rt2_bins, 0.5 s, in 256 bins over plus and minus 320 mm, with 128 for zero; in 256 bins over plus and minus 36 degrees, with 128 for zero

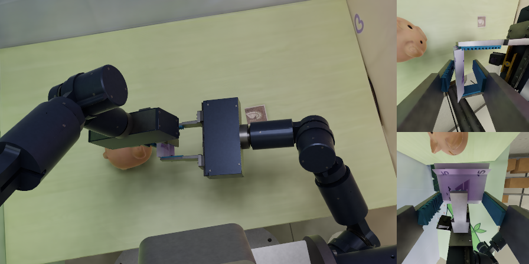R 328 22 222, 14 96 -23, -99 14 0, 61. L 331 22 211, -7 -46 -88, -13 -87 47, 31. Camera 70 -3 1178, 27 -5 -96, -16 -99 0

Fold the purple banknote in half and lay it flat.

0 128 128 128 128 128 128 100 127 125 122 128 129 127 186
